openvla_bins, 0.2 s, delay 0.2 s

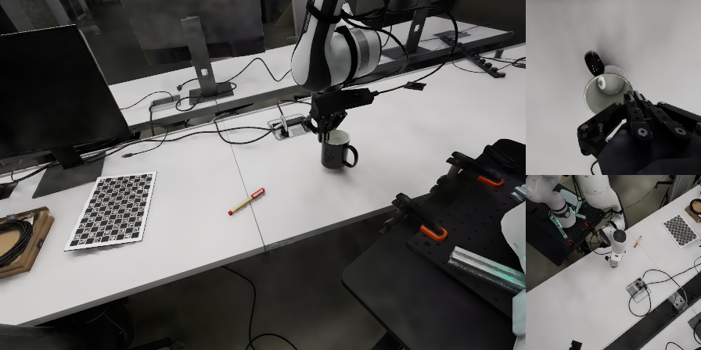R 180 -106 776, 12 73 68, -97 23 -8, 6. Camera 577, -12 -74 -66

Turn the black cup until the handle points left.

129 125 131 132 149 148 0
